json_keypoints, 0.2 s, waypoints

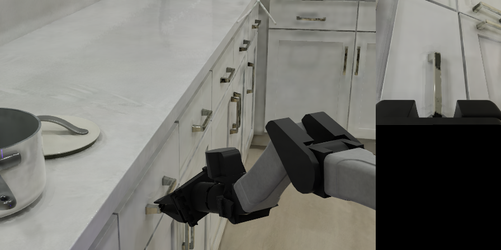R 690 128 -158, 91 25 -32, -23 -33 -92, 12. Camera -373 481 433, 87 -34 -35, -36 -93 0
{"arm": {"points": [580.2, 98.2, -119.4, 693.6, 133.7, -142.8, 686.1, 123.2, -172.4]}}

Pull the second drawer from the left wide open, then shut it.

{"arm": {"points": [577.6, 93.0, -117.2, 689.5, 126.8, -146.2, 684.9, 120.3, -164.6]}}
